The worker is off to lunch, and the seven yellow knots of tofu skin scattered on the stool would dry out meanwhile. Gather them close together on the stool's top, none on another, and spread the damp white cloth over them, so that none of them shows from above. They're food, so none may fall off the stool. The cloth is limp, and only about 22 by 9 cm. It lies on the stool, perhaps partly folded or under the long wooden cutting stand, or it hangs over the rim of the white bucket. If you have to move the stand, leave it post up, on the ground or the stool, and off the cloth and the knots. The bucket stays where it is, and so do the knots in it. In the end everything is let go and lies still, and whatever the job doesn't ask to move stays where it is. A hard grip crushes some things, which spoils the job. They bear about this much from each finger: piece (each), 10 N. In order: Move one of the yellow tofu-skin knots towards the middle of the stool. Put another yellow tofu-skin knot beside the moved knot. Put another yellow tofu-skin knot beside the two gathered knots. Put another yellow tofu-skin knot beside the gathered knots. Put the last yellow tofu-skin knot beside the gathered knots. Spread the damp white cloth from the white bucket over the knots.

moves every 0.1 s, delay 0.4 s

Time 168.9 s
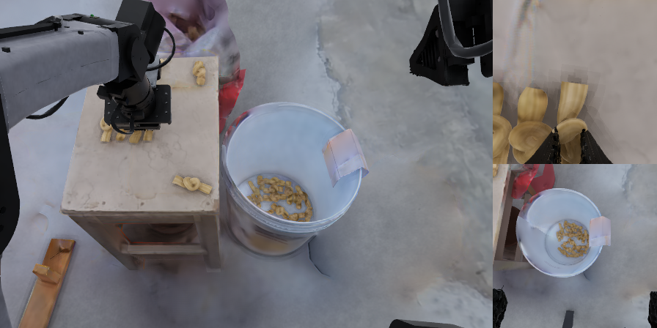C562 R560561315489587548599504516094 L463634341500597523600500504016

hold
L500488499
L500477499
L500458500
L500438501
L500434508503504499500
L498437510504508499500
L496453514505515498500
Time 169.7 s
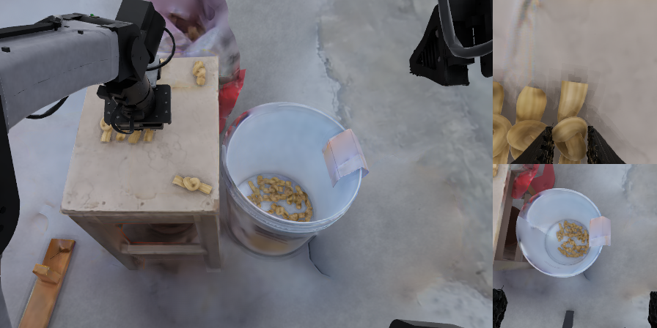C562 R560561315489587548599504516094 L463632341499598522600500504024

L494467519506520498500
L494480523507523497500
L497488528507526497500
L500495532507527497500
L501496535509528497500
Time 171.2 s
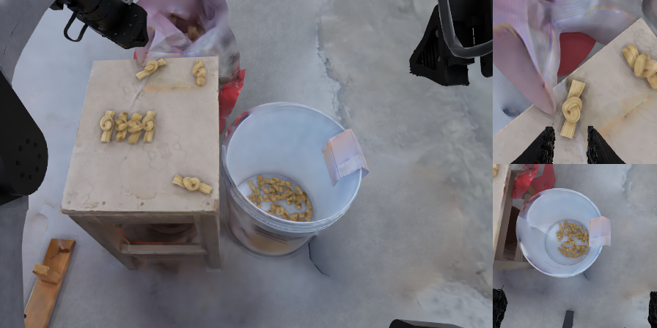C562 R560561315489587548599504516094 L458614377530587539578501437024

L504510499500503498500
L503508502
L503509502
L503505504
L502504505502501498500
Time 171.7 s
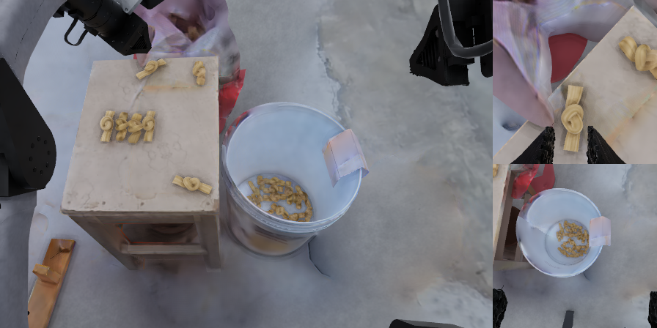C562 R560561315489587548599504516094 L459619377535587535571500430024

L502504504
L502503503
L502504502
L502504501
L502504501
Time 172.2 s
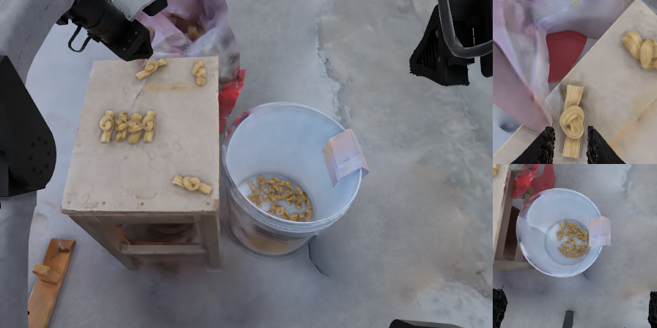C562 R560561315489587548599504516094 L459622377535587535571500429024

L502504501
L502503501
L501502500
L501501500
hold
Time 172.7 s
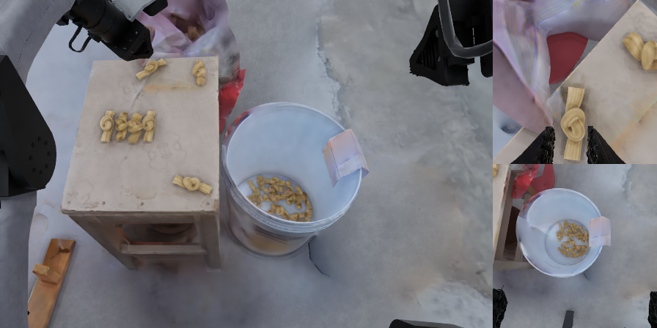C562 R560561315489587548599504516094 L460622377535587535571500429024

hold
hold
L500508500
L501515500
L501515500
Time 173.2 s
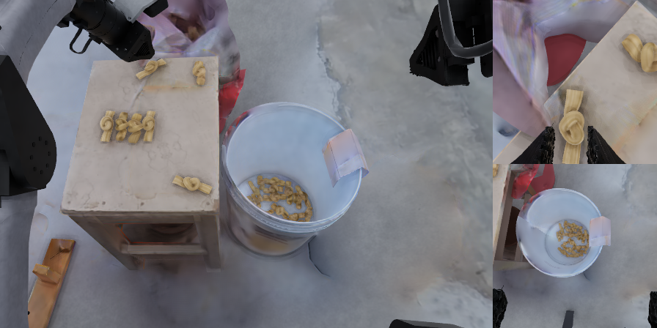C562 R560561315489587548599504516094 L460623377537586535570499429024

L501511502501499500500
L501506504503499500500
L501505504
L501503504
L501495506503498500500
L501496505503498500500
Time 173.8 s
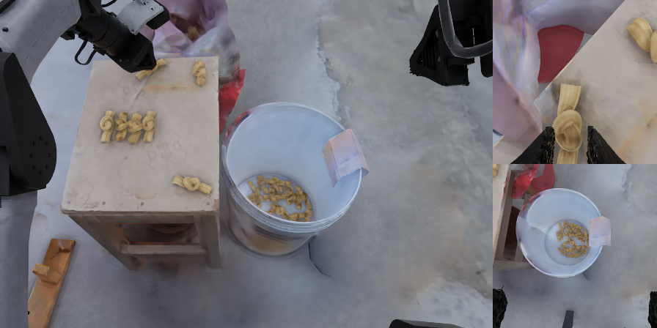C562 R560561315489587548599504516094 L460630376537587533570498429024

L501499503
L500501502
L500500501
hold
L500500497
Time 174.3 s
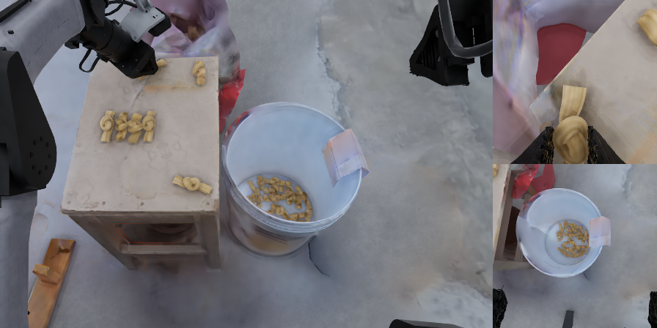C562 R560561315489587548599504516094 L460633377537586535570498429024

L500500496
L500500496498498501500
L500500496498498501500
L500500496497498501500
L500500496497499501500
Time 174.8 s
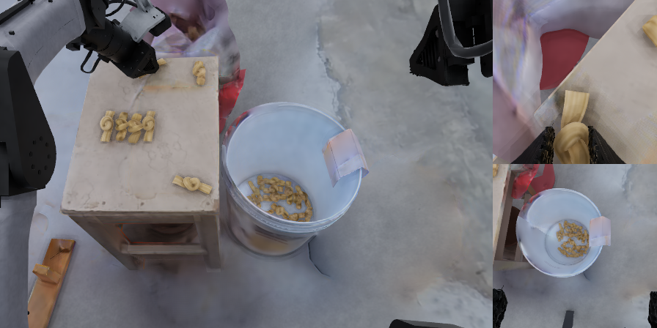C562 R560561315489587548599504516094 L460633378538585537570500429024

L499500496498499502500
L498499497
L498499497
L498499497
L498499497
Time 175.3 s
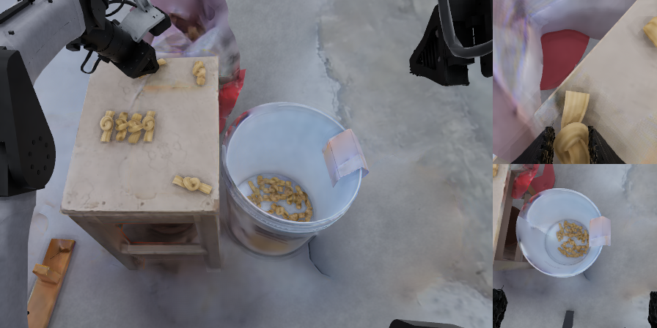C562 R560561315489587548599504516094 L460633378538585537571500429024

L498499497
L498499497
L499499498
hold
L501499499499500499495
L501499499499500499495
L501499499499500499495
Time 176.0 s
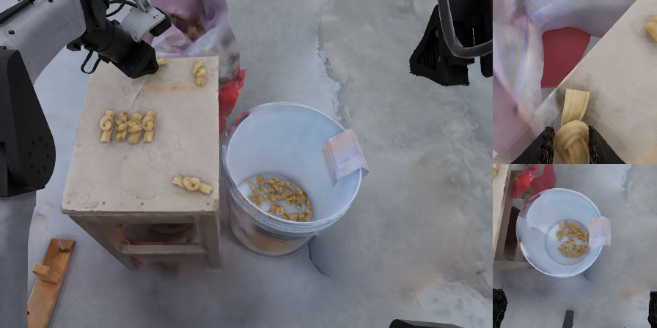C562 R560561315489587548599504516094 L460634378536585537571500430024

L502499499500501499495
L502499499500501499495
L502499500
L502499500
L502499501
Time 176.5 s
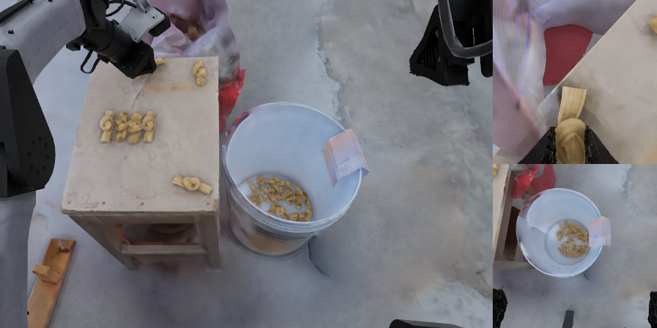C562 R560561315489587548599504516094 L459634378535586537572501430017

L503499500
L503489501
L503478502
L502460503
L502443510504501499500
L502454513506500499500
L502479509504501499500
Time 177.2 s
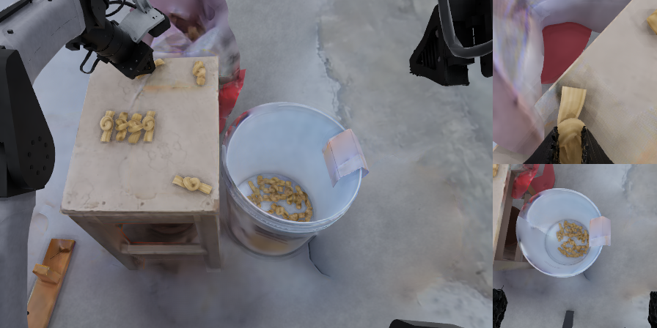C562 R560561315489587548599504516094 L459633375535588533572497430015

L502508502
L502511504
L503507510503501498500
L503506513505501498500
L503504514505501498500
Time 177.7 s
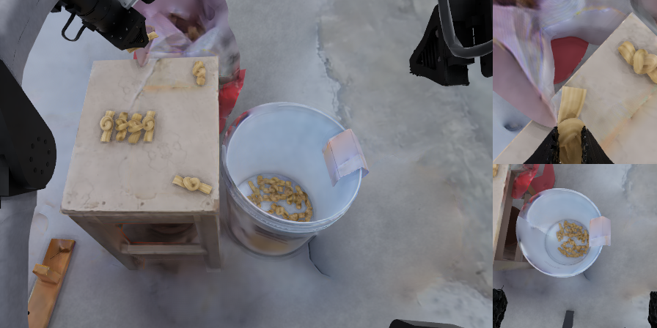C562 R560561315489587548599504516094 L459617375535588534572498430015

L502500514506500499500
L502497512506500499500
L501492510506500500500
L500493506504500500500
L500495501
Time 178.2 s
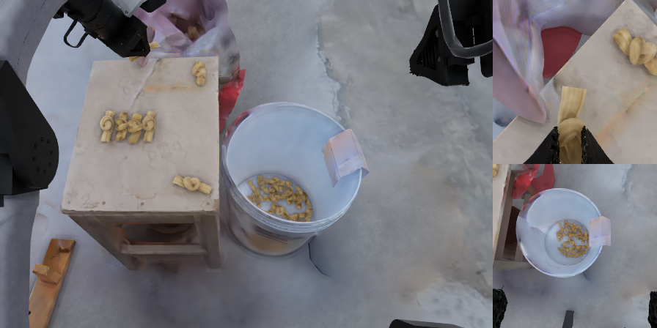C562 R560561315489587548599504516094 L460621375536588532571496430015

L500497499
L500497498
L500496497
L500495498
L500494498
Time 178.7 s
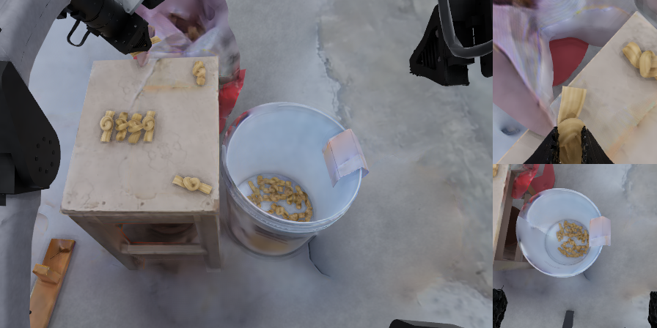C562 R560561315489587548599504516094 L460620378536586536571500430015

L500491500
L500492500
L500492500
L503491489501492500500
L507491478501485500500
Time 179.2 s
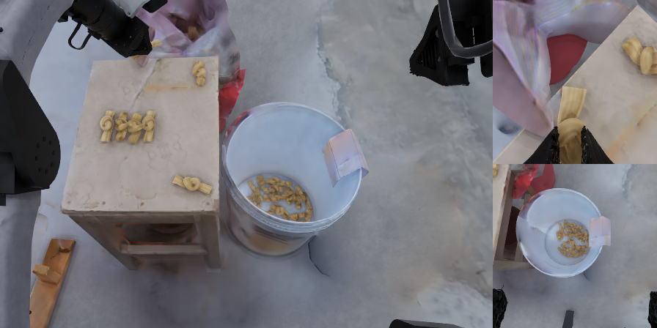C562 R560561315489587548599504516094 L460621378536587535571499430015

L509490473501478501500
L510485485507475502500
L507488492508472502500
L503496491506470502500
L501500485505469503500
L503500479504469503500
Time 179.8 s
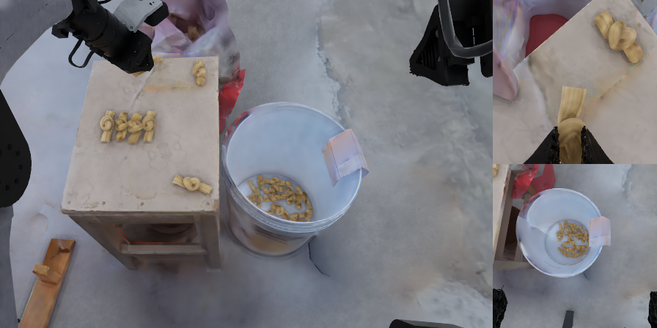C562 R560561315489587548599504516094 L463620366533588534579494439015

L499498488504476503500
L499496491505476503500
L498499489506473503500
L498507480503470503500
L501508479503470503500
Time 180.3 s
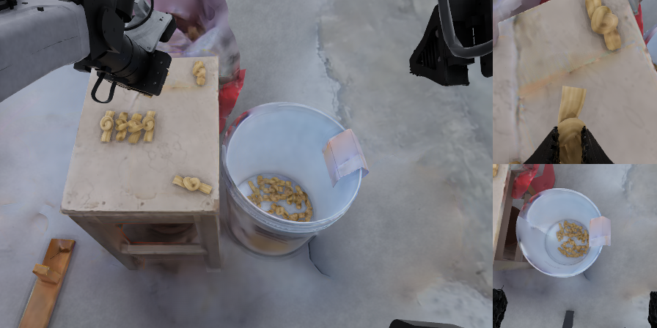C562 R560561315489587548599504516094 L469618351519588543594496466015

L498514489504475503500
L493521495504481503500
L489519501504486504500
L490518506504491504500
L492517509505493504500
